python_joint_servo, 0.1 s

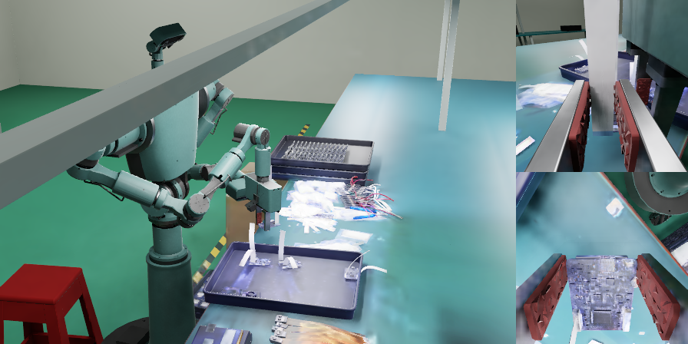R joints 152 -111 34 73 46 -119 24, 377 -74 62, 1 0 -100, -76 65 -1, 40. L joints -56 -106 151 -119 37 21 2, 366 1 112, 76 -65 -4, -65 -76 0, 13. Camera 942 -1678 852, -32 88 -34, 94 34 0
right.servo_j([2.653, -1.929, 0.595, 1.276, 0.807, -2.071, 0.418])
right.gripper.move(0.040)
left.servo_j([-0.981, -1.842, 2.629, -2.072, 0.645, 0.365, 0.034])
left.gripper.move(0.013)

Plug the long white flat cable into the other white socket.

right.servo_j([2.654, -1.935, 0.595, 1.278, 0.808, -2.073, 0.421])
right.gripper.move(0.000)
left.servo_j([-0.996, -1.888, 2.587, -1.970, 0.638, 0.252, 0.035])
left.gripper.move(0.010)
